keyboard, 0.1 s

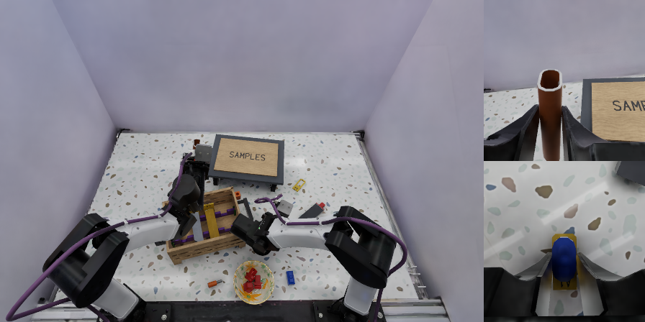R 120 853 359, 34 70 63, 88 0 -47, 27. L -133 627 528, -4 -12 99, 98 20 6, 22. Camera 871, 2 78 62, 100 -2 0

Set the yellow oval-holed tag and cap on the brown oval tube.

R> d2 r13 w1 k1 q1 x27 L> x22
